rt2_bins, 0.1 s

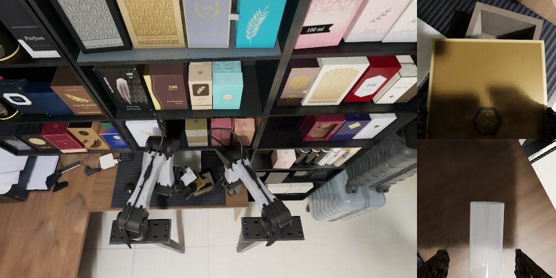R 297 -151 30, 29 -18 -94, -51 -86 1, 53. L 271 90 130, 30 -47 -83, -83 -56 3, 88. Camera -111 -24 1339, 47 1 -88, -2 -100 -2

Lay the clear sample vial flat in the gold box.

0 128 128 127 128 127 128 114 125 135 126 129 129 135 26
